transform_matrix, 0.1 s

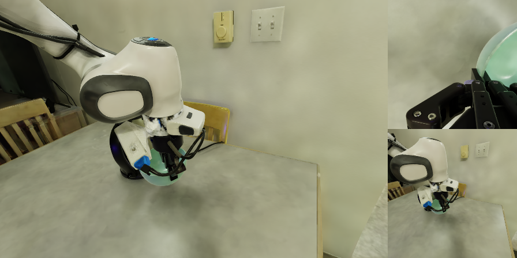R 599 -199 112, 12 12 -99, 51 85 16, 5. Camera 279 -473 460, 76 46 -45, 48 -87 -8
matrix: -0.853 0.507 0.123 0.599 0.520 0.846 0.117 -0.199 -0.045 0.164 -0.985 0.112; gripper: 0.005

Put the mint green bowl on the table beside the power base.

matrix: -0.858 0.504 0.099 0.584 0.512 0.852 0.106 -0.197 -0.032 0.142 -0.989 0.120; gripper: 0.000
